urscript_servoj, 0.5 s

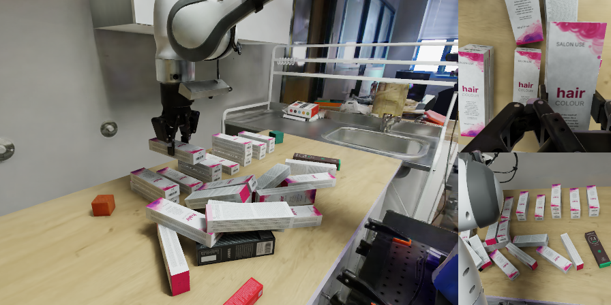R joints -2 24 23 -100 -12 123 18, 628 207 148, 3 1 -100, -11 99 0, 45. Camera 135 569 365, 62 -70 -35, -75 -66 2
servoj([-0.0263, 0.4185, 0.3941, -1.7471, -0.2103, 2.1543, 0.3228])
rq_move(125)

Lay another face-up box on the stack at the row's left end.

servoj([0.0999, 0.7288, 0.3508, -1.3632, -0.2713, 2.0338, 0.4416])
rq_move(240)
